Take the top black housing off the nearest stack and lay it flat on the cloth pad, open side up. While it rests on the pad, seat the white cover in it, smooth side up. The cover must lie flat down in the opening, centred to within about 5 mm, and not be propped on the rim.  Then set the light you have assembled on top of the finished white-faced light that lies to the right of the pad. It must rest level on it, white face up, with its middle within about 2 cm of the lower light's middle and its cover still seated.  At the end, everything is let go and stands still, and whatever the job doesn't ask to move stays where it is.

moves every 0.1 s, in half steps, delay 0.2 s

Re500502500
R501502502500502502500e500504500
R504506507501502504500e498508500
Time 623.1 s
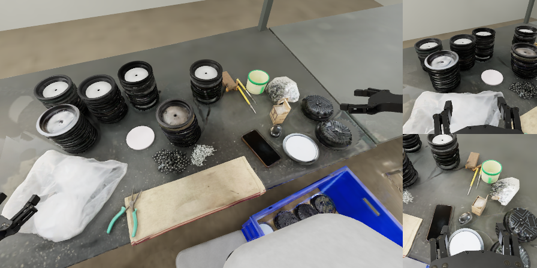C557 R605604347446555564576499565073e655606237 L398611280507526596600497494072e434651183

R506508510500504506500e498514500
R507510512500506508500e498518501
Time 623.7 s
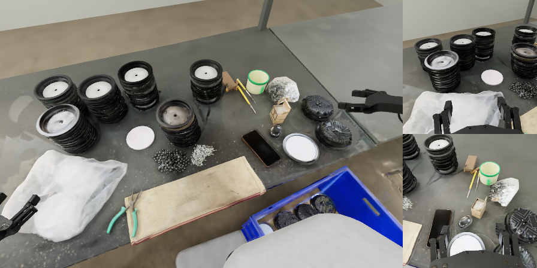C557 R606606350445552566578504562073e655610237 L398611280507526596600497494072e434651183

R497522526499508518500e489538510
R493524529499506520500e488540514
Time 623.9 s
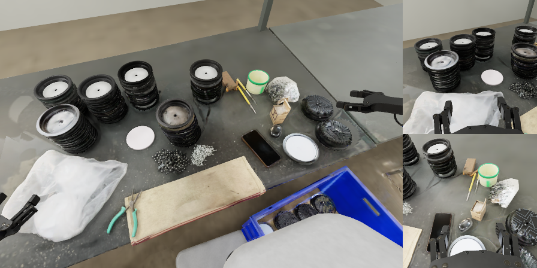C557 R606609352444548567580509560073e654614238 L398611280507526596600497494072e434651183

R486526531498506522500e485544519
R479528534498506522500e482546522
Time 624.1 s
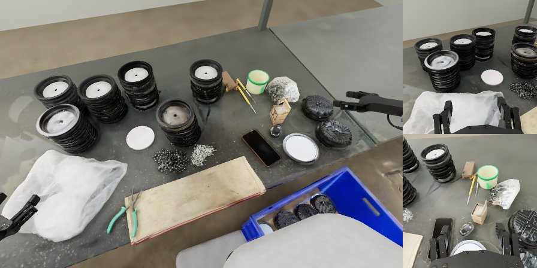C557 R606611354443546568580513558073e653616239 L398611280507526596600497494072e434651183

R468528537498504522500e480546528
R457528539496502522500e479546534
